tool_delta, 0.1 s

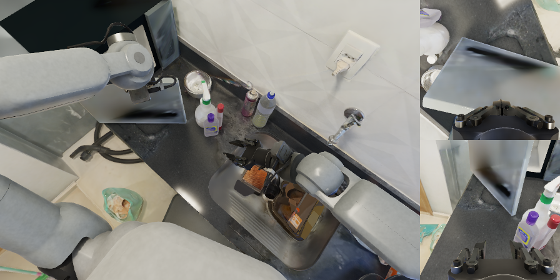R 60 715 255, -63 65 42, 51 -6 86, 42. L -218 638 435, -16 90 39, -95 -3 -32, 0. Camera 935, 0 93 37, 100 0 0

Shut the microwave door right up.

R500500500 L486494504501498500500
